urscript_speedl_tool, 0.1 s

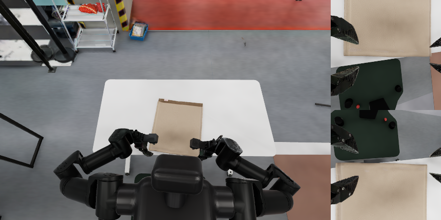R 156 1180 284, -42 90 5, 13 0 99, 56. L -92 1179 317, 41 91 -5, -13 0 -99, 56. Camera 1228, -1 89 45, 100 1 0

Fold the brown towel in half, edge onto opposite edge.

speedl(in_tool([0.000, 0.000, 0.000, 0.00, 0.00, 0.00]), a=5) # right
rq_move(107) # right
speedl(in_tool([0.000, 0.000, 0.000, 0.00, 0.00, 0.00]), a=5) # left
rq_move(107) # left
